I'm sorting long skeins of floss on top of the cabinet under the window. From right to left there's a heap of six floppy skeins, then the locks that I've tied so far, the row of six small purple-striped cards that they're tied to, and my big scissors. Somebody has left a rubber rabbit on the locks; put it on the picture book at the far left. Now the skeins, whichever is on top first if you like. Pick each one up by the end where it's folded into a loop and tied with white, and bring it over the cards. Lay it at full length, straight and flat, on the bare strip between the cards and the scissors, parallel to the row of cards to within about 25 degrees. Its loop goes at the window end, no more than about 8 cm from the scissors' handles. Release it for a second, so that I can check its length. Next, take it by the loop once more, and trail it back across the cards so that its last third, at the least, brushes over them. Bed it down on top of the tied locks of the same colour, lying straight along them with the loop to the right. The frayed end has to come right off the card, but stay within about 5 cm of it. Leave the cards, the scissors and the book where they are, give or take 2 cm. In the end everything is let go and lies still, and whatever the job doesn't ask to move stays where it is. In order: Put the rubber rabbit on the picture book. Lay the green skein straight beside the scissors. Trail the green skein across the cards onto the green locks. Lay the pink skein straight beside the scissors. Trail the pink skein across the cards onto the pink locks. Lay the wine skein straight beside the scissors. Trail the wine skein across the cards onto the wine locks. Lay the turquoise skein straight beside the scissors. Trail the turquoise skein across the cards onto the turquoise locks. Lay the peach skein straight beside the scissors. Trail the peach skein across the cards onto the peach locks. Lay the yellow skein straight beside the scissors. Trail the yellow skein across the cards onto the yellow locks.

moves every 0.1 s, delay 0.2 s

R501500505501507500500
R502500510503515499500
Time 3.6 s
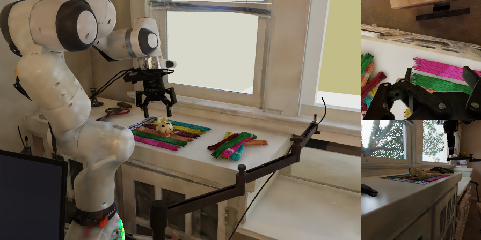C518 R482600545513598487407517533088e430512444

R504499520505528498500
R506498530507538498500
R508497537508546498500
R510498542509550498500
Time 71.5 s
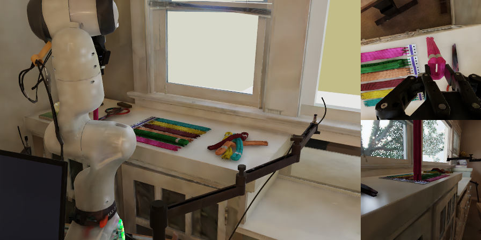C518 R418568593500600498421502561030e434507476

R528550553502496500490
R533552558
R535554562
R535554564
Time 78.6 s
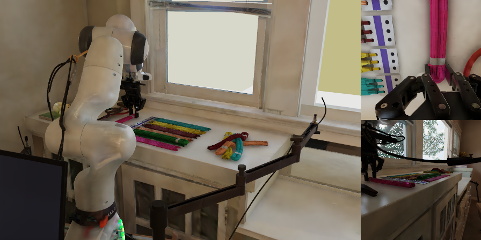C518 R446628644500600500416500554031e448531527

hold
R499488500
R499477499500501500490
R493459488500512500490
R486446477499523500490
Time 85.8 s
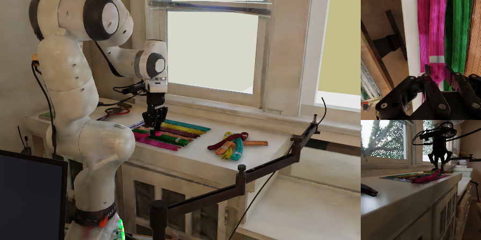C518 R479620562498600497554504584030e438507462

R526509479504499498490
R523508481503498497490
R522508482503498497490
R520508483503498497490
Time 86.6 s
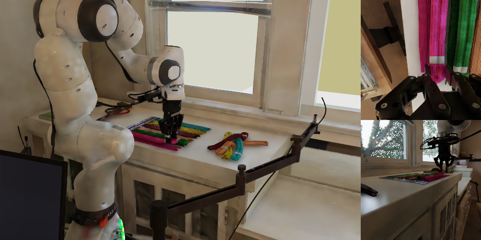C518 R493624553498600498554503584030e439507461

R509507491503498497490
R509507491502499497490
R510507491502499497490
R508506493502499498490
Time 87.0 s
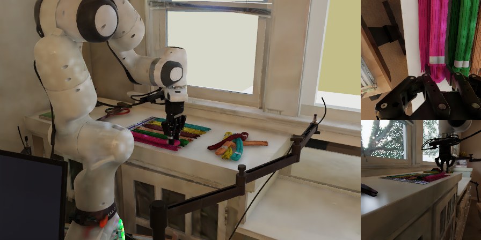C518 R496625551498600498554503584030e440507461

R506505495502498498490
R504505496502498498490
R503505497502498498514
R502505497502499498511
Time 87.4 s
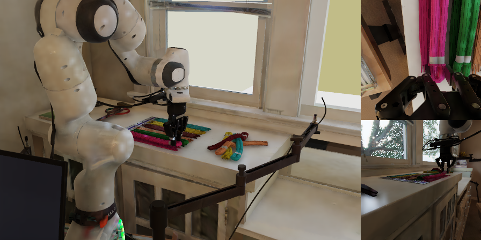C518 R498625550498600498554503584030e440507460

R502505497502499498511
R501504497502499498505
R500503498
R498500499
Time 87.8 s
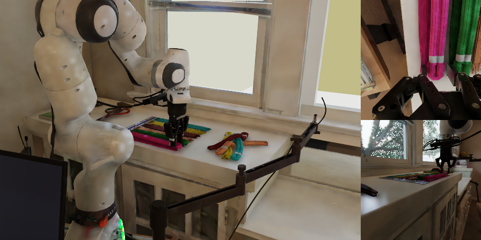C518 R498626550499600499553502585041e440507460

R498498499
R498497500
R498497500
R498498500
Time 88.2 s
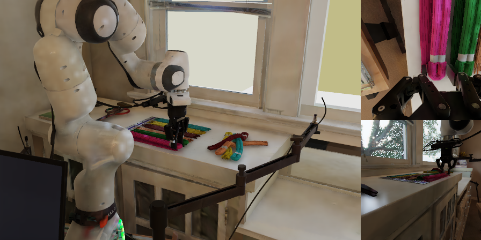C518 R499627549500600500553500585041e440508460

hold
hold
hold
hold
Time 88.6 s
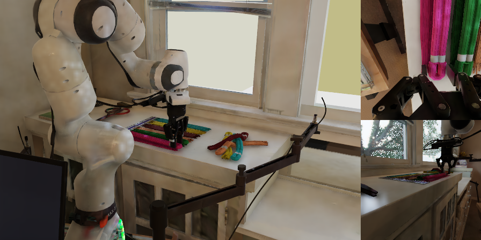C518 R498626549500600501553500585041e439508458

hold
R500488500499499500500
R500476500499498500500
R508456505499490500500
R515438509499483500500
R535446521499470501500
R552460530498460501500
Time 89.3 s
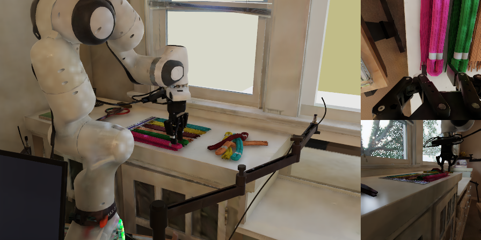C518 R499620550501600501548499588041e439508457

R566482537497454501500
R574499544495451501500
R577509549494449501500
R578513554494449501500
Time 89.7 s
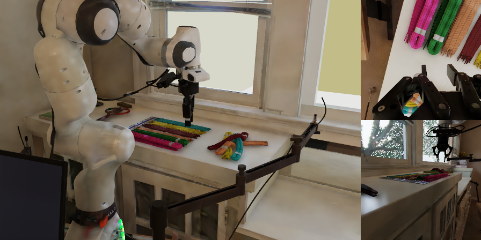C518 R513606556502600505511495599041e443508460

R578513557494448501500
R578512557494448501500
R578511557495448501500
R579511556495448502500
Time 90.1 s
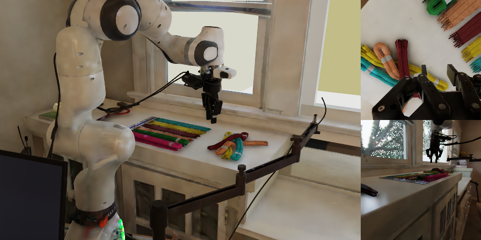C518 R534608568502600504460498592041e453509481

R576512553496450502500
R572513552496453503500
R558514546497461503500
R546514540498469504500
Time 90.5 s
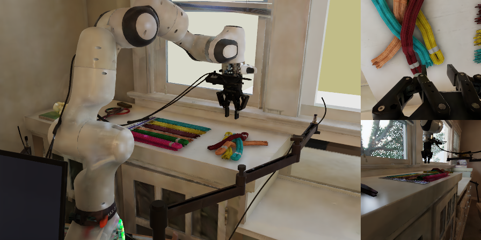C518 R556608580503600502420502560041e464518502

R528513530498480504500
R514511522499488504500
R505509516500494504500
R500508512501497504500
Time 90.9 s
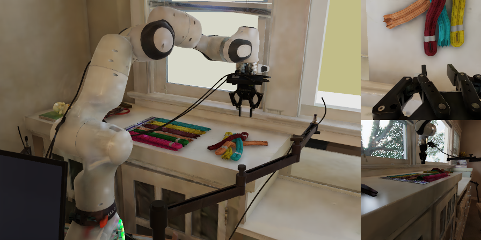C518 R569609588504600499406504534041e474528513

R498508510501498505500
R497509508501498505500
R499509507500499504500
R501507505
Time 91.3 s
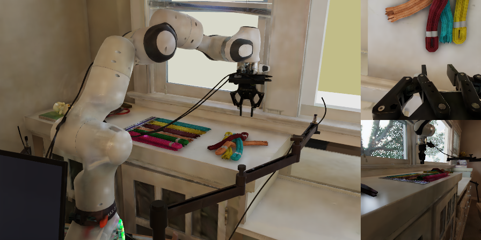C518 R570609590502600499405503531041e476531514

R501504504
R500501502
R499498501
R499497499
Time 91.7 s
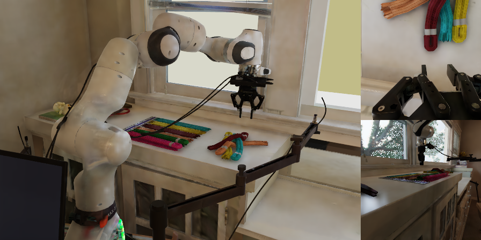C518 R570612592500600499405500531041e478533516

R499498498
R499499498
R498499498
R498500498
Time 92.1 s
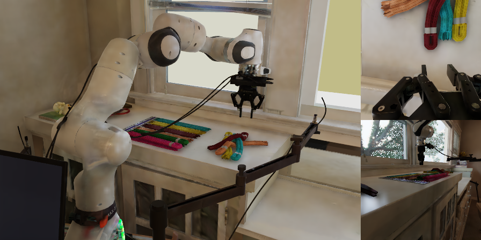C518 R570612592500600499405500530041e478533516

R498499498
R498499498
R498499498
R497507495500496500500
R495515491500492500500
R494527487501488500500
R494536486501485499500
R495528490502489498500
R496524494502493498500
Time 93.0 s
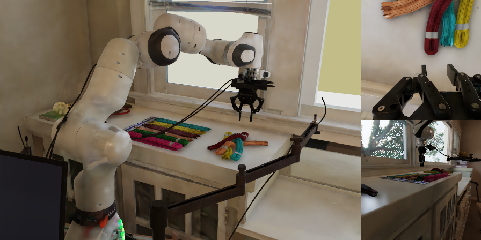C518 R569616590498600498403499524041e478533516

R498518497502496498500
R499516499502497497500
R501516500502498497500
R501512500502498497500
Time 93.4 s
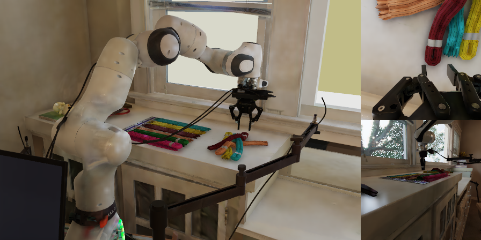C518 R568624588498600498402498517041e478533515

R502507500502498498500
R502503495502498498500
R502502491502499497500
R501501488502499497500
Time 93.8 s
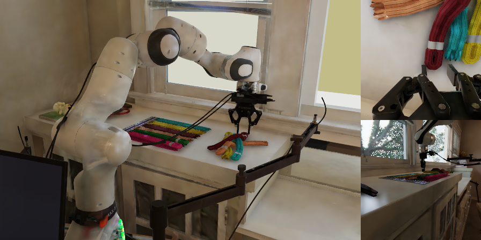C518 R567628587498600498401498516041e477532515

R500500489502499497500
R500499490501499497500
R500499490501499497500
R501499489501498497500
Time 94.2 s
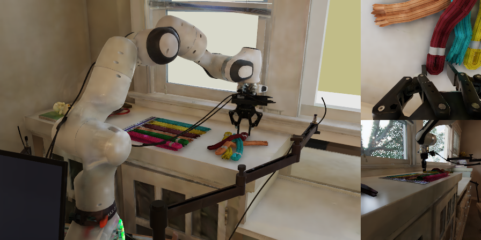C518 R567628585498600499401498517041e477531514

R501500488501498497500
R502500487501498497500
R502500490501499497500
R503499493501499497500
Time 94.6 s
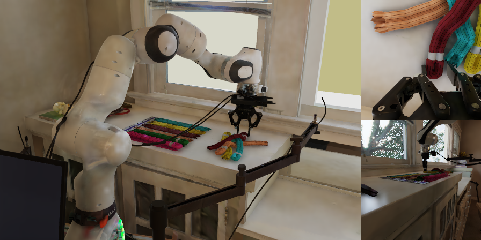C518 R566628582497600499401497517041e476530513

R503499495501499496500
R503499497500498496500
R503500497500498496500
R503500498500498497500
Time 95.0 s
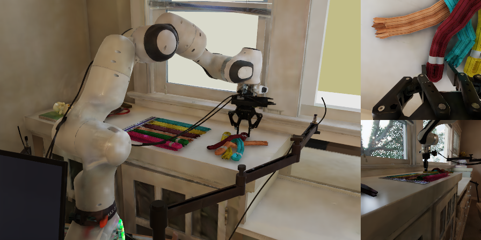C518 R566628581497600499401497517041e476529512

R502500499
hold
hold
hold
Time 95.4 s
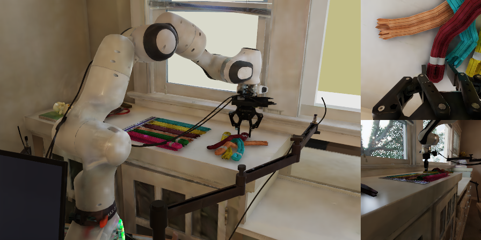C518 R567628580499600499401499516041e476528511

hold
hold
hold
hold
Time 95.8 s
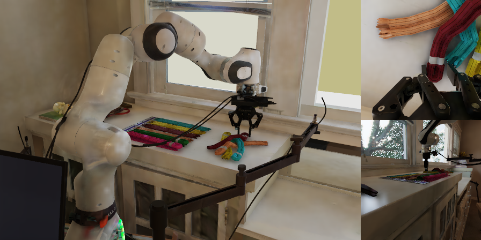C518 R567628580500600500401500515041e475528511

R501500500500500500460
R501500500500500500460
R501500500500500500461
R501500500500500500470
R500500500500500500470
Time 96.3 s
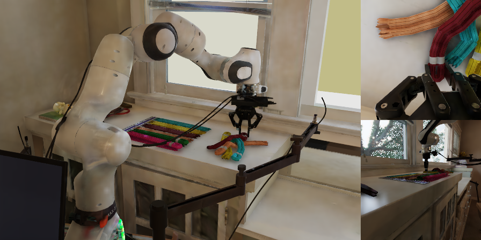C518 R567628580500600500401500515030e475528511

R500500500500500500470
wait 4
R499489498
R497478496
R494457492500501500490
R490439488
